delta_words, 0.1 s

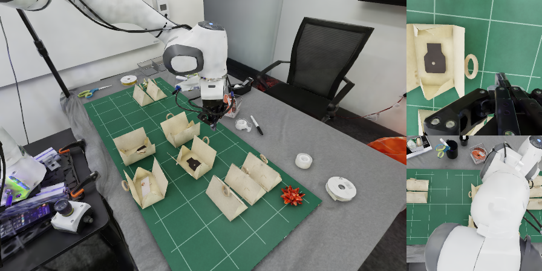R 10 498 587, -1 100 0, 75 0 66, 0. Camera 627, -4 68 74, 100 5 0

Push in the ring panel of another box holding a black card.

R right 1 up 1 near 1 tipaway 0 open 1
